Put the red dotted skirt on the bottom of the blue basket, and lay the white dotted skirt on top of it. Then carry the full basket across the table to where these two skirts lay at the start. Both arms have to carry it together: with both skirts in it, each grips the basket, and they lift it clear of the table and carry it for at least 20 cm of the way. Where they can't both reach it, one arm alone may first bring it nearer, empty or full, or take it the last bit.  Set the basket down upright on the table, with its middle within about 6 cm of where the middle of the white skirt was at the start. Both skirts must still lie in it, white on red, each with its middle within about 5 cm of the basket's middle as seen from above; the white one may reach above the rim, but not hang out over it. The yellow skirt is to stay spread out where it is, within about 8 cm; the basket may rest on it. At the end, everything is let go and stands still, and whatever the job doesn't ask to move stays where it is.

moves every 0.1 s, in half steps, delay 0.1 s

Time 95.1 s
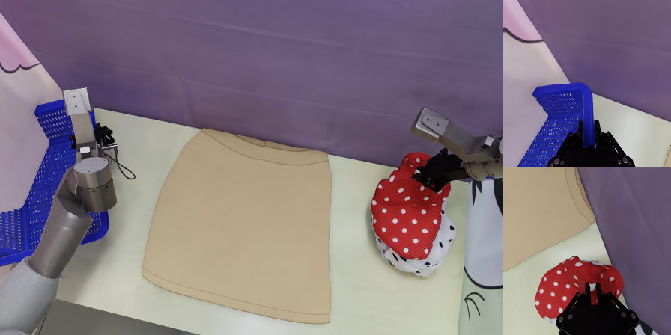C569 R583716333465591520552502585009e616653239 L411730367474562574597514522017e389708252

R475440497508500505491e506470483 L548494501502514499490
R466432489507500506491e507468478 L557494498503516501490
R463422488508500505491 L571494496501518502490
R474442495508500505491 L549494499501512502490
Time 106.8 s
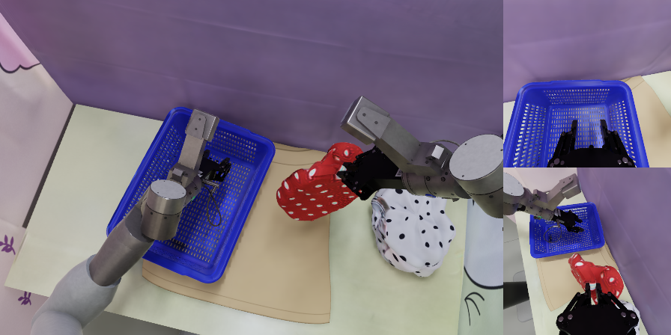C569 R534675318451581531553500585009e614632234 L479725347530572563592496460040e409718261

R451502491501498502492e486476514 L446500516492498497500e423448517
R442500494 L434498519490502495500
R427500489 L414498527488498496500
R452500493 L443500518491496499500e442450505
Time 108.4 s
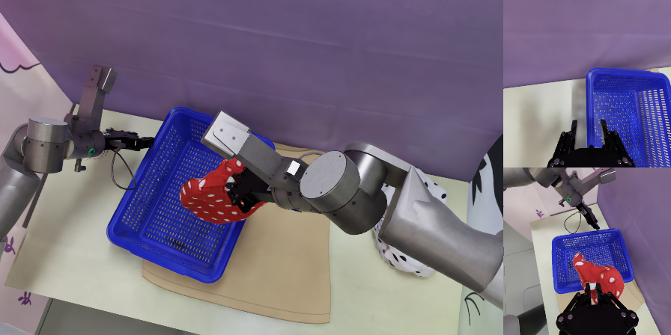C569 R486675313448579531552500586009e592617254 L438725358543581540588472462040e374682261

R457506493 L488496507e482450503
R440508493 L492502501
R424514486501500502492 L496502500
R454508492 Le490468502
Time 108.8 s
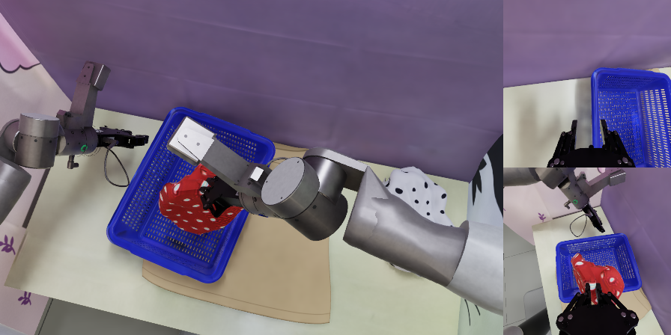C569 R476677312448579532552500585009e584614258 L436725358543581540588472463040e372676261

R464524490500502500492 Le489460504
R459542488500506500492 L494500500
R452558480499504498492e460528541
R466568479499506496492e471540543
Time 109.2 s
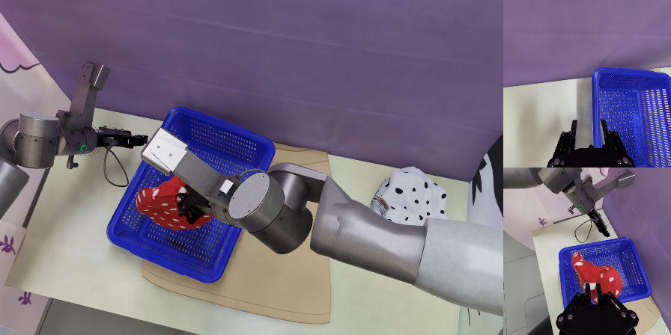C569 R468683311450579535555498583009e577615263 L436725358542581540589472463040e371672261

R474572476496506500492 Le493468503
R482576475496506500492 Le493464505
R492548486 L496500501
R496550489497504497492e493548526
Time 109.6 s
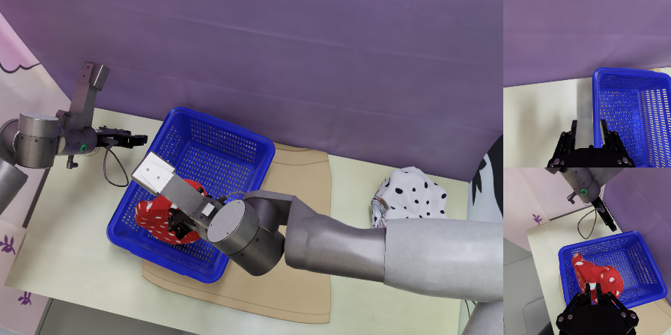C569 R464696307452580535559500581009e572622270 L436725358542581540589472463040e370669261

R495562498499508498492e493564533
R490580485496508500492
R493550488 Le496478501
R500548504497502499492e498552518 Le497478503
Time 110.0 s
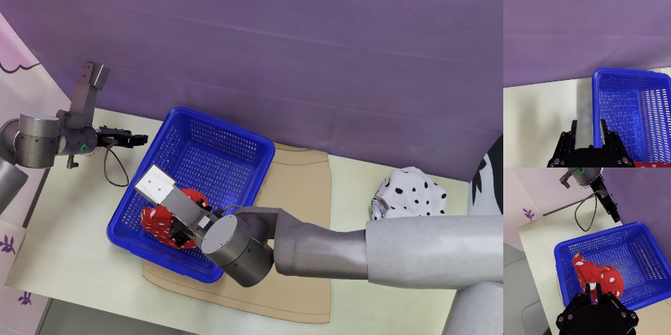C569 R464707306455581538563500577009e570632275 L436725358543581540588472463040e370669262

R502558523497504499492e500568522
R502574521493506498492
R501548513
R503542520497502499492
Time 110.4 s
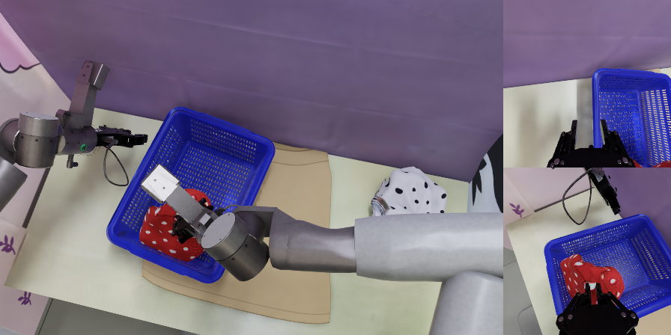C569 R464717311457581538566500575009e569641277 L436725358542581540589472463040e370667262

R505550535497502499492e499550509
R509562546e497562510
R503540525
R506538528497504499492
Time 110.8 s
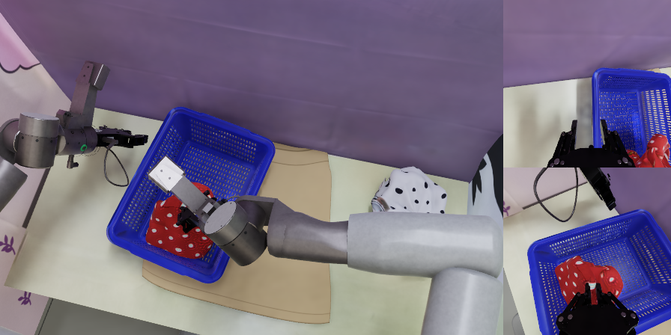C569 R465725319457582538567500574009e568648279 L436725358542581540589472463040e370666262

R507546540
R511556551497504497492 Le499486503
R508536531e494540502 Le499486503
R507532534e494542502
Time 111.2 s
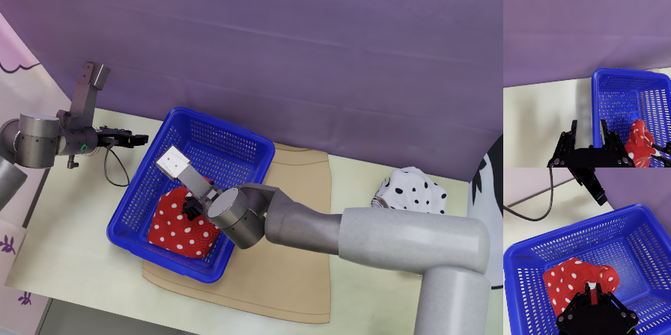C569 R467733327460583539568499573009e566653280 L436725358542581540589472463040e370665262

R505536545497500499492
R512544560497502497492
R507530536
R508526533497502497492e487532501
